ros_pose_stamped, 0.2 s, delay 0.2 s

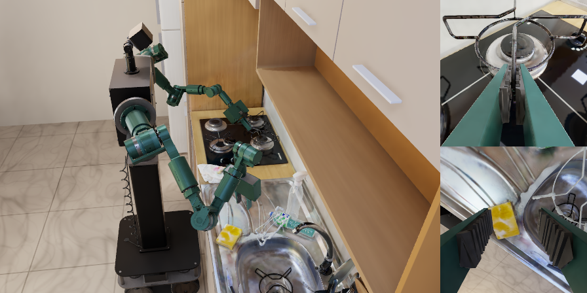R 377 -465 191, 12 9 -99, 65 -76 0, 45. L 553 292 76, 57 -51 -65, -65 -76 2, 5. Camera 124 -1615 1273, 11 82 -56, 99 -13 0
right_pose: {position: {x: 0.3767, y: -0.4654, z: 0.1913}, orientation: {x: -0.935, y: -0.346, z: -0.071, w: 0.024}}
right_gripper: {position: 0.0454}
left_pose: {position: {x: 0.5531, y: 0.2918, z: 0.0759}, orientation: {x: 0.852, y: -0.313, z: 0.390, w: 0.154}}
left_gripper: {position: 0.0054}

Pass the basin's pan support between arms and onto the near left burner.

right_pose: {position: {x: 0.3464, y: -0.5822, z: 0.1746}, orientation: {x: -0.967, y: -0.254, z: -0.034, w: 0.004}}
right_gripper: {position: 0.0446}
left_pose: {position: {x: 0.5539, y: 0.2914, z: 0.0786}, orientation: {x: 0.851, y: -0.314, z: 0.391, w: 0.154}}
left_gripper: {position: 0.0000}
